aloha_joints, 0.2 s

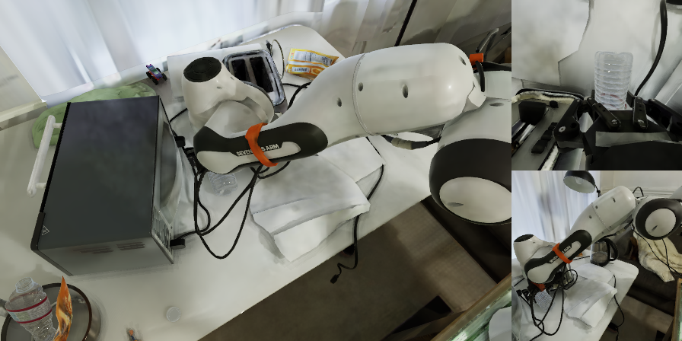R joints 23 58 4 -69 -8 130 42, 695 325 28, 5 -2 -100, 19 98 -1, 64. Camera 236 495 768, 45 -29 -85, -52 -85 1
[0.401, 1.011, 0.064, -1.200, -0.142, 2.272, 0.728, 0.76]

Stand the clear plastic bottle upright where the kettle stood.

[0.396, 0.995, 0.071, -1.214, -0.138, 2.267, 0.724, 0.29]
